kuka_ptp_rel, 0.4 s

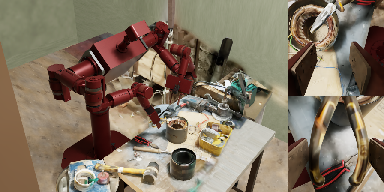R joints 45 83 -9 -94 87 58 22, 545 -47 130, 15 39 -91, 91 -41 -2, 61. L joints -15 98 -51 -102 -61 120 -7, 554 103 194, 8 -40 -91, -97 -24 2, 34. Base. Camera 1454 -1153 1283, -55 61 -56, 74 67 0

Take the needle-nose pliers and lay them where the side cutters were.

R: PTP_REL {A1 4.72, A2 9.95, A3 -2.34, A4 -4.97, A5 -10.84, A6 7.67, A7 45.82}
R: GRIP(20.5)
L: PTP_REL {A1 3.78, A2 -3.88, A3 2.66, A4 -1.50, A5 7.44, A6 1.22, A7 -15.82}
L: GRIP(29.0)
